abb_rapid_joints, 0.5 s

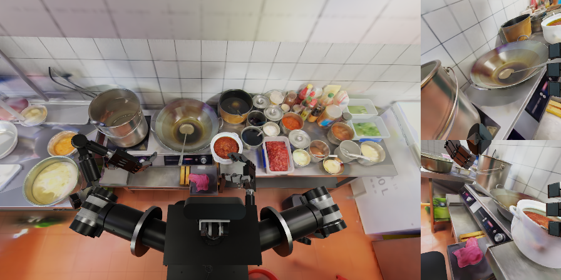R joints 91 -75 -144 -91 96 -76 -29, 304 -100 197, 9 90 -44, -76 35 55, 114, tips -112 -40 144, -161 -174 131, -136 -195 131, -109 -214 123. L joints -83 -42 -143 92 -99 -136 -28, 417 445 187, 92 0 -38, 0 -100 -1, 114, tips -112 41 144, -161 174 130, -136 197 130, -109 216 122. Camera -123 23 1367, 47 -2 -88, 0 -100 2
T_ROB_R: MoveAbsJ [90.5,-75.2,-143.7,-90.7,96.2,-76.1,-28.8], vmax, fine, tool0;
T_ROB_R: g_MoveTo 114.0;
T_ROB_R: Set_thumb [-112.0,-40.2,144.1];
T_ROB_R: Set_index [-161.5,-173.6,130.8];
T_ROB_R: Set_middle [-135.6,-195.1,131.2];
T_ROB_R: Set_ring [-109.3,-214.2,122.9];
T_ROB_L: MoveAbsJ [-83.2,-41.8,-142.6,92.3,-98.6,-135.9,-27.8], vmax, fine, tool0;
T_ROB_L: g_MoveTo 114.0;
T_ROB_L: Set_thumb [-111.6,41.4,144.1];
T_ROB_L: Set_index [-160.7,174.2,130.0];
T_ROB_L: Set_middle [-135.8,196.6,129.6];
T_ROB_L: Set_ring [-109.3,215.7,121.6];

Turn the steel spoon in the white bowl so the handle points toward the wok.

T_ROB_R: MoveAbsJ [91.2,-74.6,-145.8,-91.0,96.2,-72.8,-28.6], vmax, fine, tool0;
T_ROB_R: Set_thumb [-111.8,-40.3,144.2];
T_ROB_R: Set_index [-161.0,-173.1,131.0];
T_ROB_R: Set_middle [-135.8,-195.2,131.1];
T_ROB_R: Set_ring [-109.2,-214.0,123.0];
T_ROB_L: Set_thumb [-111.6,41.3,144.2];
T_ROB_L: Set_index [-160.6,174.0,130.1];
T_ROB_L: Set_middle [-135.4,196.1,129.8];
T_ROB_L: Set_ring [-108.9,215.1,121.9];
